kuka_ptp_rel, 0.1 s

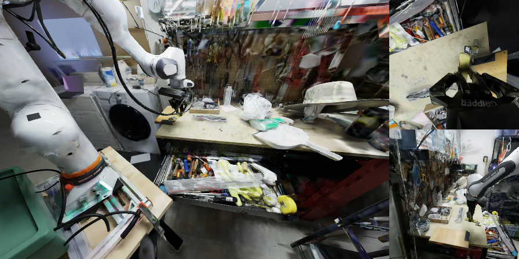R joints -5 0 -2 -134 2 134 -17, 492 -54 92, -4 3 -100, -15 99 4, 27. Camera 30 -523 442, 64 49 -59, 59 -81 -2

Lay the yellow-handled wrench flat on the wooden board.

PTP_REL {A1 1.59, A2 1.00, A3 1.53, A4 1.29, A5 -0.21, A6 -0.31, A7 0.12}
GRIP(0.3)
